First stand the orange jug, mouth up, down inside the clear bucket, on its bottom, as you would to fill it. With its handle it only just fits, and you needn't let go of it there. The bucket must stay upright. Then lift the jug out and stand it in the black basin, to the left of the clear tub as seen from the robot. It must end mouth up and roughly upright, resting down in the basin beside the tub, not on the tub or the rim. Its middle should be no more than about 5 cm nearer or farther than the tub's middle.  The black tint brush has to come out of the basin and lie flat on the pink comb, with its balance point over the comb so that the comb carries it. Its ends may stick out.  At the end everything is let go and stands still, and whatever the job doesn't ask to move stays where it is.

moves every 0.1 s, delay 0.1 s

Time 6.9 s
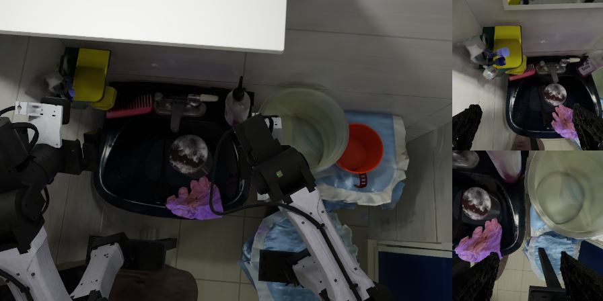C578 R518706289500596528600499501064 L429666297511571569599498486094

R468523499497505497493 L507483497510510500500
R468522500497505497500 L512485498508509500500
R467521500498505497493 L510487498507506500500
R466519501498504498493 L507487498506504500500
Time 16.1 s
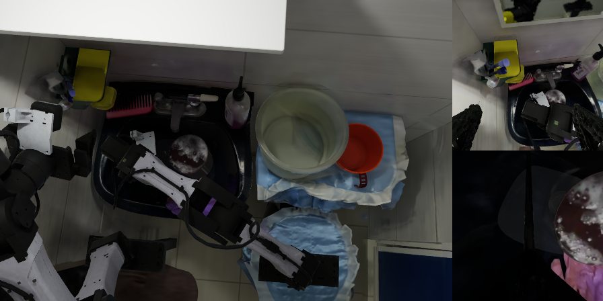C578 R450764296501598518597494525012 L430662297517565574597500477094

R492454504513473501490
R487452506514473502490
R482449508515472504490
R479452510515472505490
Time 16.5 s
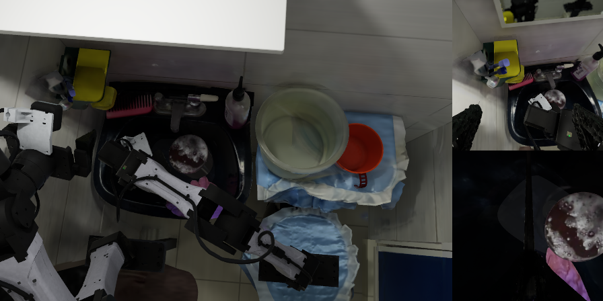C578 R450756295499596526587488547012 L430662297517565574597500477094

R480457510515472505490
R481465510515472505490
R482469509516472505490
R480470509516471506490
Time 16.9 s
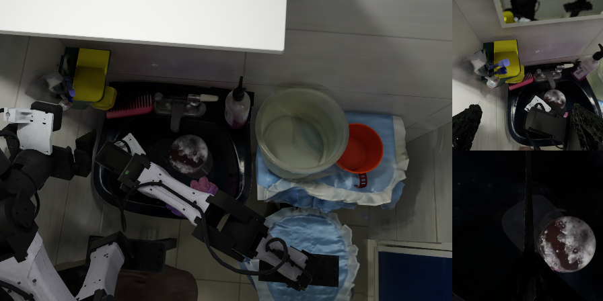C578 R449752297492594533573483567012 L430662297517565574597500477094

R477468510517471508490
R475465512517471509490
R474464512517471509490
R472464513517471510490
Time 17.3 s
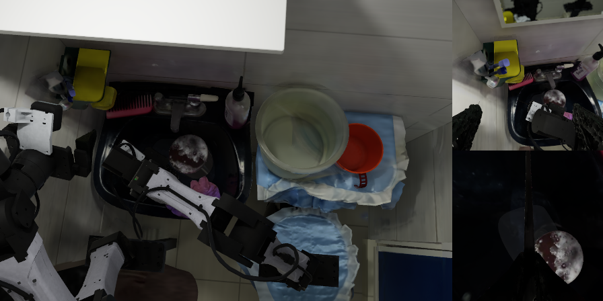C578 R448751297482590539553475581012 L430662297517565574597500477094

R472465512516471510490
R471466510515470511490
R471466510514470511490
R472465512514470512490
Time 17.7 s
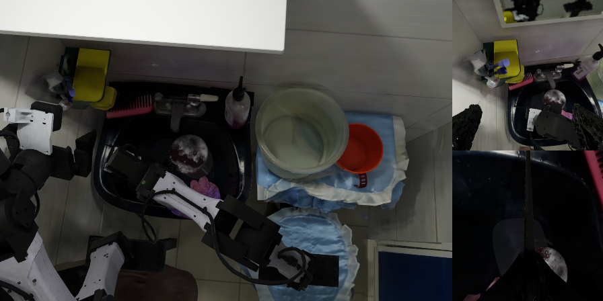C578 R445750299472586543530466589012 L430662297517565574597500477094

R472464512515470512490
R473463512515470512490
R472463510515469512490
R471462512515469512490
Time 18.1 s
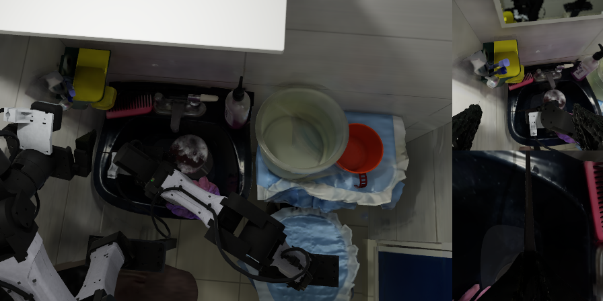C578 R443750301461582541508459591012 L430662297517565574597500477094

R471462512515469513490
R469465518515468513490
R468469522515468512490
R467475526515468511490
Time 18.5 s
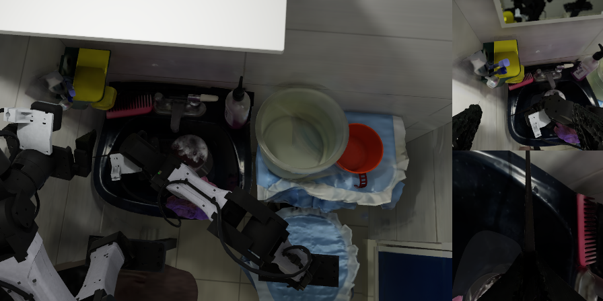C578 R440747306448577537487450586012 L430662297517565574597500477094

R465481529515467511490
R465486529515467510490
R467487528515467510490
R469485526514468510490
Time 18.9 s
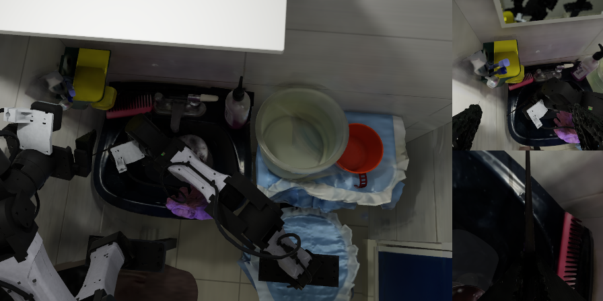C578 R435750315439573530468442575012 L430662297517565574597500477094

R471483522513470510490
R474483516511474509490
R480485507507480508490
R483488503505482506490
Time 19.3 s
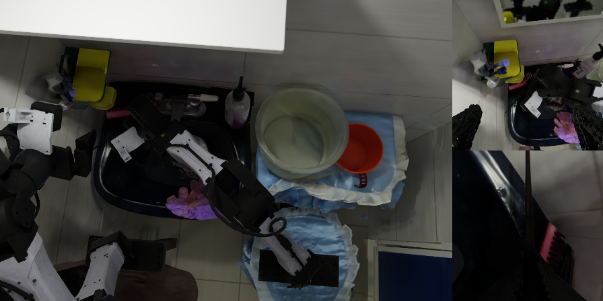C578 R430749323430567524456433560012 L430662297517565574597500477094

R486490502504484505490
R486490505504485506490
R488491506503486506490
R489491506503486505490
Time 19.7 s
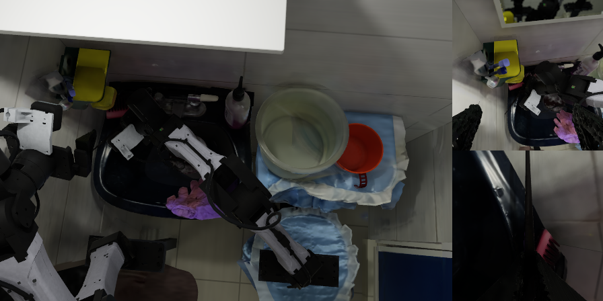C578 R428750325428566520451431553012 L430662297517565574597500477094

R489491505503486505490
R490490503502487505490
R491490500501490505490
R492490498500492505490
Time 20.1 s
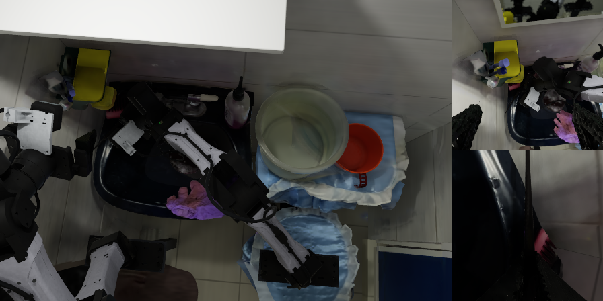C578 R428750327427566517447429547012 L430662297517565574597500477094

R492490497499493506490
R492489497499494506490
R492489498499494506490
R493490499499495505490
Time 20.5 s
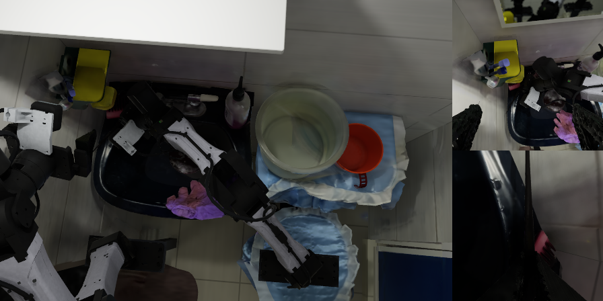C578 R427749327426565515447429546012 L430662297517565574597500477094

R495492499499496504490
R498496498499498502490
R499500497
R500501498
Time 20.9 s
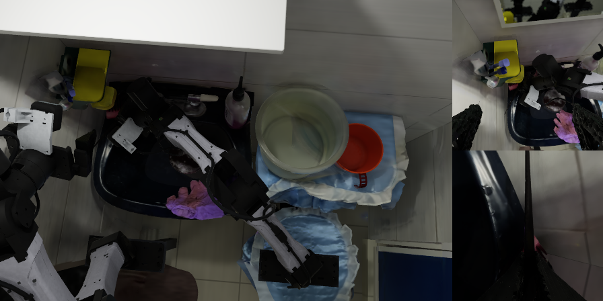C578 R425747327423562512448427545012 L430662297517565574597500477094

hold
R500502499
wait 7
R501504504
R501507508
R500508509
R500506511
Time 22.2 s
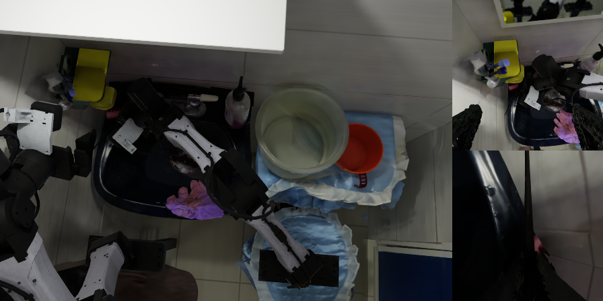C578 R425750327423563511447428546012 L430662297517565574597500477094

R501500512
R501498511
R500499510
R500501508
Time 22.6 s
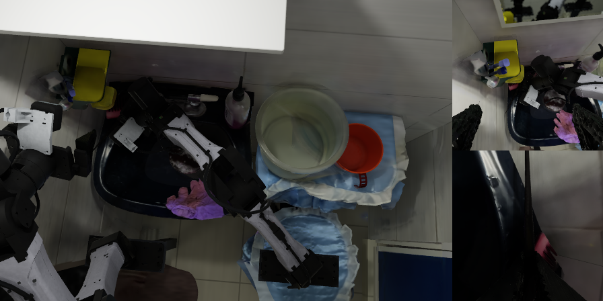C578 R426752329424564511447429546012 L430662297517565574597500477094

R499499507
R499496507
R499496507502500502514
R499495506502500502513
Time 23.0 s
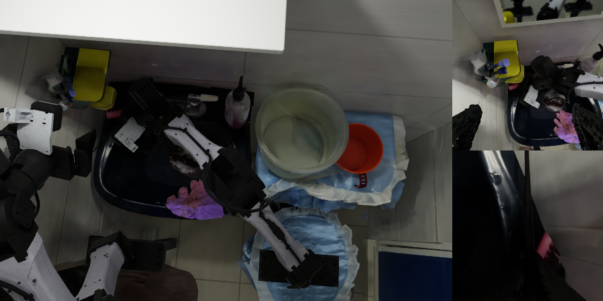C578 R426753329424564511447429546013 L430662297517565574597500477094

R499496506502500502511
R500497505
R500498505
R500498505
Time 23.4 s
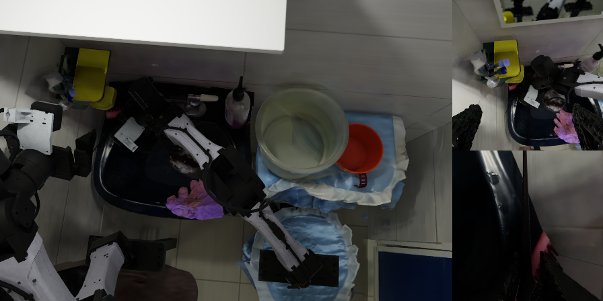C578 R426753329424563512447428546023 L430662297517565574597500477094

R500498504
R499498503
R498498501
R498498501
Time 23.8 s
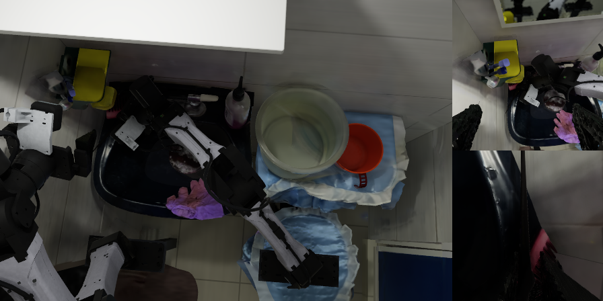C578 R426752330423563512448428546023 L430662297517565574597500477094

R499498500
R499499500
hold
hold
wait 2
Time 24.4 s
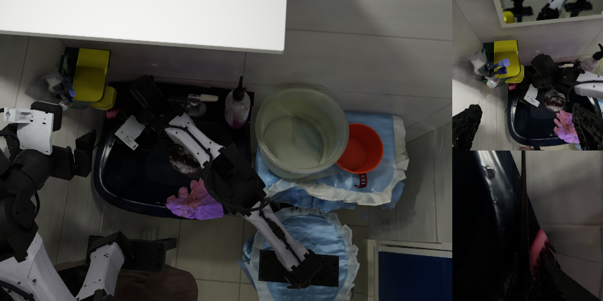C578 R426752330423563512448427545024 L430662297517565574597500477094

hold
R505485487
R510471474
R519461463496507500500
R526452461493514500500
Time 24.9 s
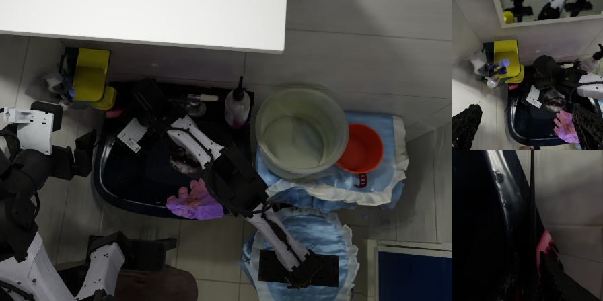C578 R430752325424565511447430547023 L430662297517565574597500477094

R524447465493520501500
R522447471494522503500
R519456480495521503500
R524465482494522502500
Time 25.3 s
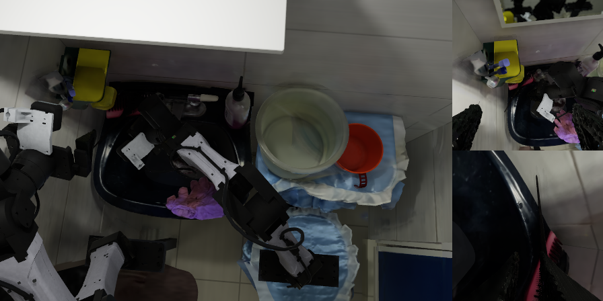C578 R438741313427566517454434560023 L430662297517565574597500477094

R529469482493523501500
R527473483493521501500
R529470485494521501500
R534471485493522501500
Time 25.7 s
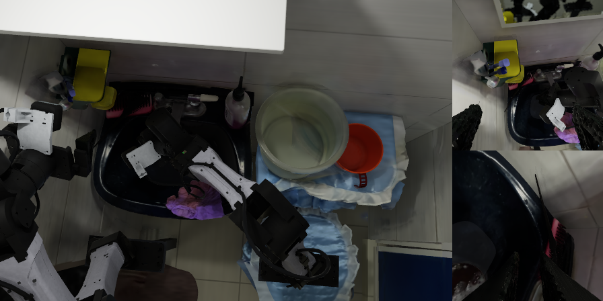C578 R446736308431568524465439571023 L430662297517565574597500477094

R536477484493521500500
R541480485492521500500
R545484486491522499500
R547489486490521498500
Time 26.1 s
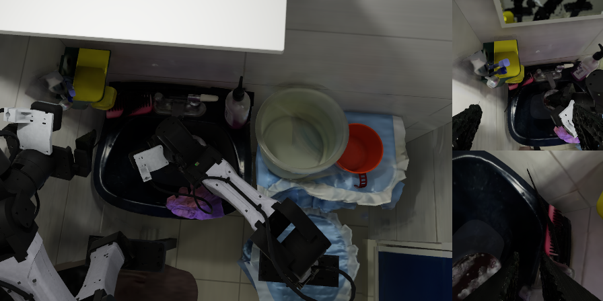C578 R455730303434569531478443579024 L430662297517565574597500477094

R550489487489522498500
R554490489489523498500
R553492488489522498500
R554493486489522497500
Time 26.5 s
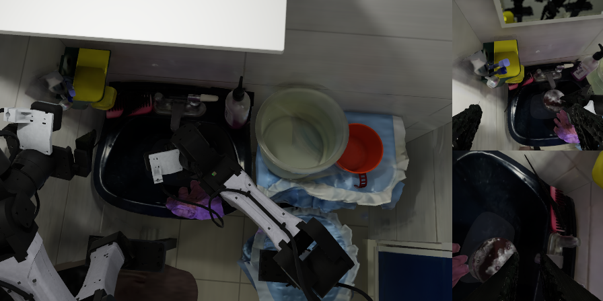C578 R467727300440571536492450586024 L430662297517565574597500477094

R554494485489522497500
R553496485489521497500
R555496484489522497500
R556497483488522497500
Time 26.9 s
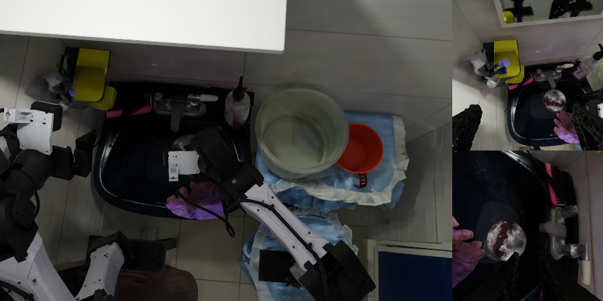C578 R480723298446574540507457590024 L430662297517565574597500477094

R554499483488521496500
R555500482488521496500
R556502481488521496500
R554503479488520496500
